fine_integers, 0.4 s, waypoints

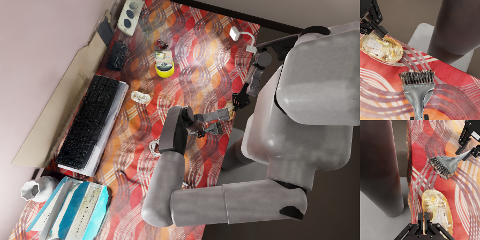R 108 -150 34, 13 74 -66, 99 -9 9, 2. L 223 -2 36, -34 -18 -92, -47 88 0, 16. Camera 239 279 1025, 10 -28 -95, -95 -32 0
10807,-14969,3375,-18030,-17061,-9010,180,22321,-239,3629,6736,-26701,1322,1616

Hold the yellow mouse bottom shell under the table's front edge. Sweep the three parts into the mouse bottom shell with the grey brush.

12431,-15200,2583,-17972,-17105,-8974,0,22754,950,2286,7353,-26367,1494,0
